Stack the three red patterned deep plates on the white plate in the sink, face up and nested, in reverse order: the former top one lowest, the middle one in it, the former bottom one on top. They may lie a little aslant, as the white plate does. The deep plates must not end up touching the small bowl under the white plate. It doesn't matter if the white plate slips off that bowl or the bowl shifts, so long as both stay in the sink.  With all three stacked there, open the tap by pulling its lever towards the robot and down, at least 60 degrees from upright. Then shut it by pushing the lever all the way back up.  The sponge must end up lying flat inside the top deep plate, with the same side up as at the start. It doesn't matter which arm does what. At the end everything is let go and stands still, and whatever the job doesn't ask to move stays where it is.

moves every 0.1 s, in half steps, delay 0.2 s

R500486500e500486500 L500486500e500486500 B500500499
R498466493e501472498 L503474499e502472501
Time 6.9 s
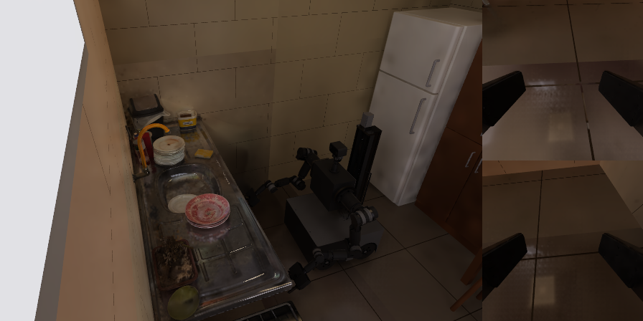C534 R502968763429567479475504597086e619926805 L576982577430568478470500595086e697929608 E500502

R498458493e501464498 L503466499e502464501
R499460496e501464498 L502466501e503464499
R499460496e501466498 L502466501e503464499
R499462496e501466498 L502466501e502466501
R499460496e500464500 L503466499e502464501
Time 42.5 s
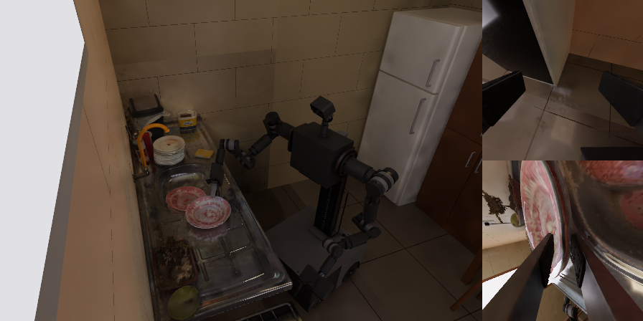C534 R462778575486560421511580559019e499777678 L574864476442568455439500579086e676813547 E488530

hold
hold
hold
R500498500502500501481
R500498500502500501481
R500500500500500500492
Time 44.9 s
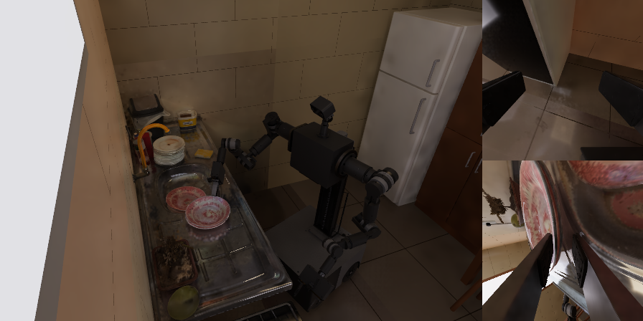C534 R463776579485559421511581558021e499780680 L574864476442568455439500579086e676813547 E488530

R502490501
hold
hold
hold
R498498490501498498500
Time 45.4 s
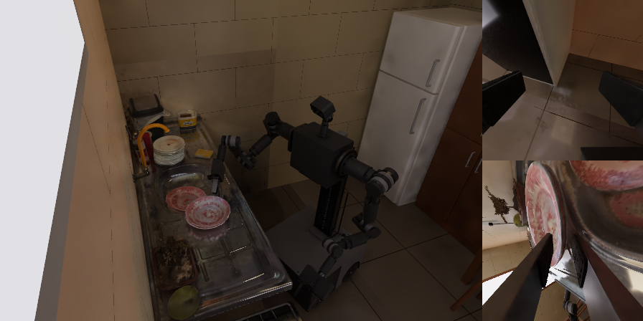C534 R463774580485559421511581558021e499779679 L574864476442568455439500579086e676813547 E488530

R493498481
R496500480
R497504483
R497508488
R499508488
R499506488
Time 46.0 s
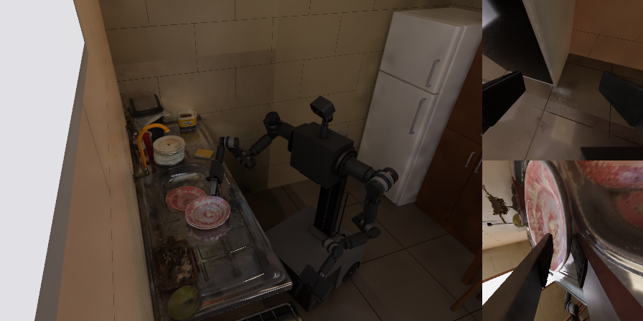C534 R462775576486560421511580558021e499777677 L574864476442568455439500579086e676813547 E488530

R498504490
R497502492
R499502493
R500500496
Re506500492
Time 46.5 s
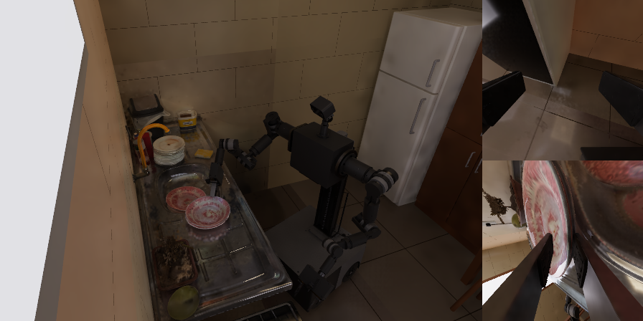C534 R462776574486560421511580559021e500777675 L574864476442568455439500579086e676813547 E488530

Re506502492
hold
hold
hold
R499502497
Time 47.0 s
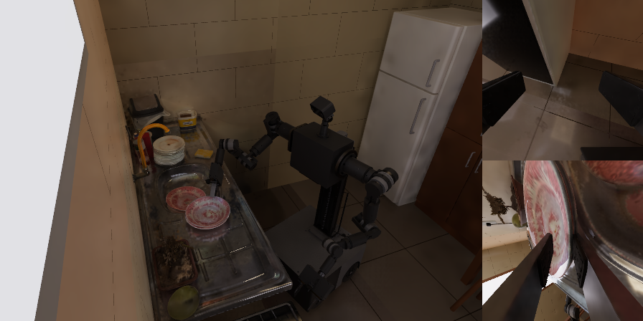C534 R462776573486559421511580558021e500777674 L574864476442568455439500579086e676813547 E488530

R500506496
R502504496
hold
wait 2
R500500500500500500479
R498498499500500500479
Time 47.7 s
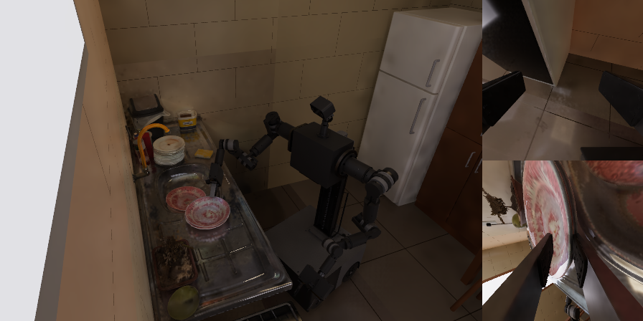C534 R462776573485559421511581558021e501777674 L574864476442568455439500579086e676813547 E488530

hold
hold
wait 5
R500496504497500501496
R501492507492500503496
R504480511482500505496
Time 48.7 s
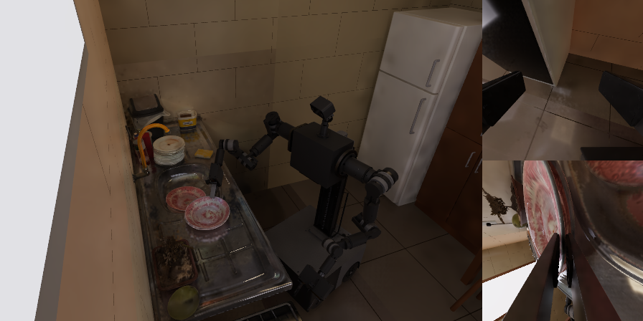C534 R461776573485559421511581558006e501778675 L574864476442568455439500579086e676813547 E488530

R502468514475500506496
R499456515476500504496
R499446515479500503497
R485454526485500504497
R473470538489500504497
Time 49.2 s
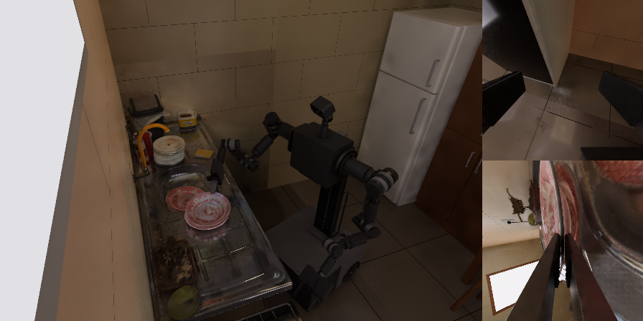C534 R462770576484544412508590544004e503785680 L574864476442568455439500579086e676813547 E488530

R455484556493500501497
R441496572
R432500581
R429498583
R428498585
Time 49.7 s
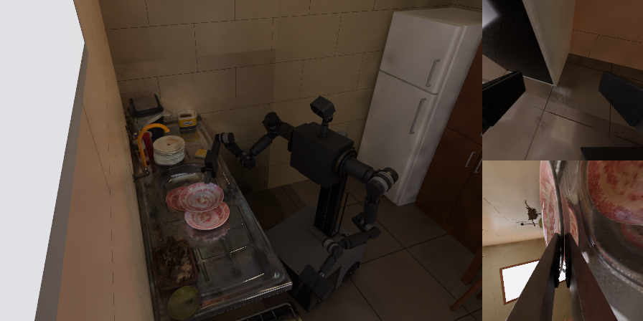C534 R451765590484538409507593537004e500785689 L574864476442568455439500579086e676813547 E488530

R427498587
R429502583
R432504581
R446518565
R458530551
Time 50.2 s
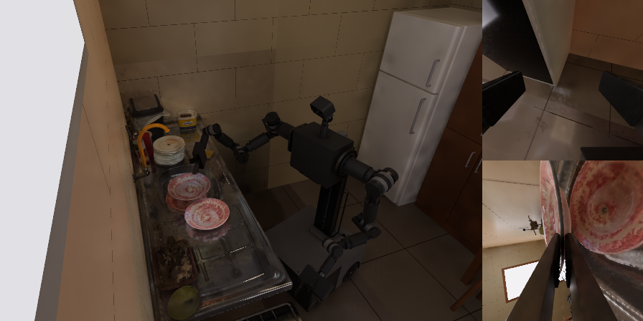C534 R432766613484538409507593537004e493781701 L574864476442568455439500579086e676813547 E488530

R477548529
R490562511
R499562497
R503556488
R510544480
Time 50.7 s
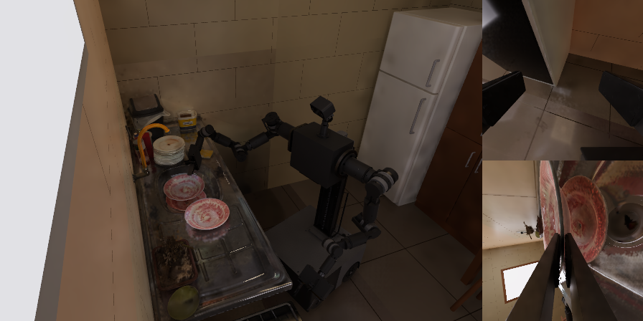C534 R424778623483538409507593537004e494782706 L574864476442568455439500579086e676813547 E488530

R512532475502500501497
R506522483
R501518494503500499497
R500508500
hold
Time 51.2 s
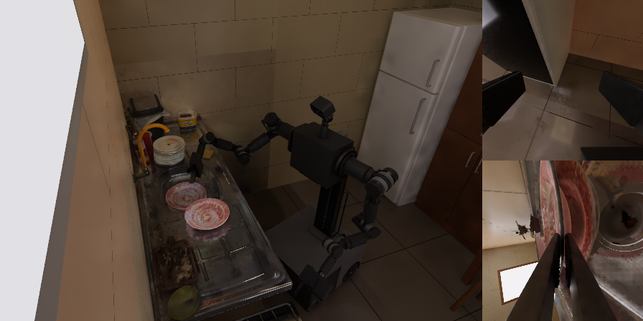C534 R426789618484539409507592538004e498787705 L574864476442568455439500579086e676813547 E488530

hold
hold
R500502500504500500514
R499504502510500498511
R499506502514500498500
R499506502516500499500
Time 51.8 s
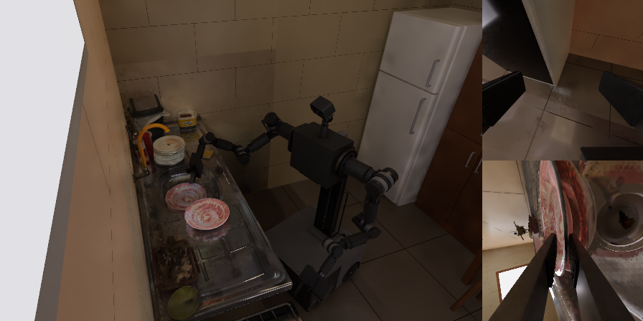C534 R426789618484542411508591541016e497786705 L574864476442568455439500579086e676813547 E488530

R501508503516500499500
R500508504517500497500
R501506512512500497500
R502506519510500498500
R504498529507500499500
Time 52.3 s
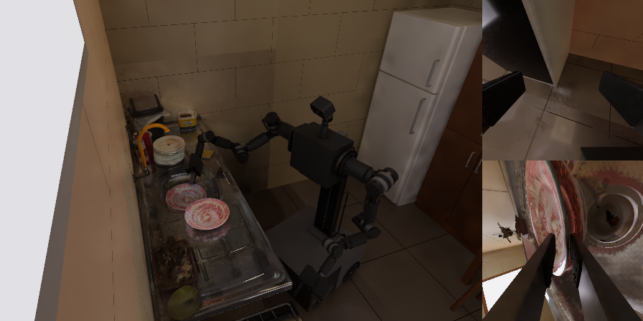C534 R427791619485554417510584553015e494782704 L574864476442568455439500579086e676813547 E488530

R506488534
R504488529
R505488522
R503494512
hold
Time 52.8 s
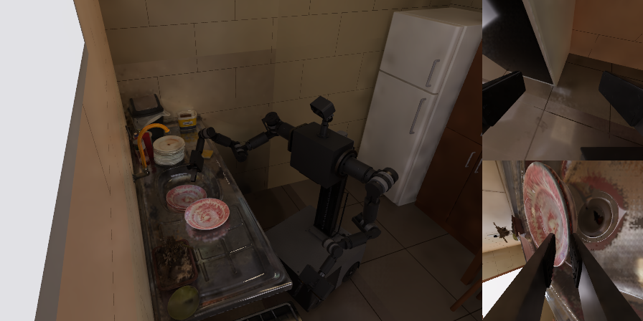C534 R428789626485557419510582556015e493781706 L574864476442568455439500579086e676813547 E488530

hold
hold
R499488502500500500505
R500478504500500500505
R501456507497502501500
R502434510495502502500
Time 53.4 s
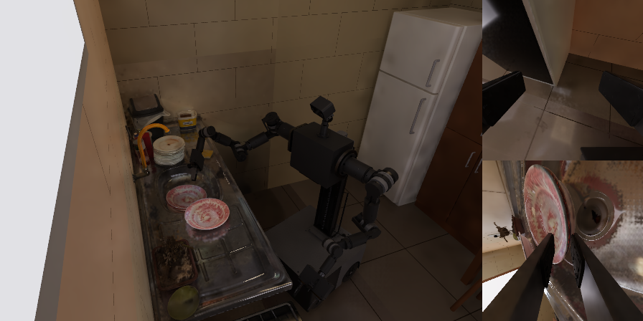C534 R428787627485557419510582556020e492780707 L574864476442568455439500579086e676813547 E488530

R514436498
R526444483497500501500
R542466458
R558484435
R572492419503498499500
